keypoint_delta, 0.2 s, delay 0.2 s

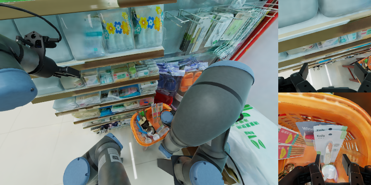R 247 872 238, 26 96 11, 57 -6 -82, 46. L -332 331 319, 1 88 48, 100 1 -4, 88. Camera 1602, 0 83 56, 100 1 0

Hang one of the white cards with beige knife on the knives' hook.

R508528503503500496496500506
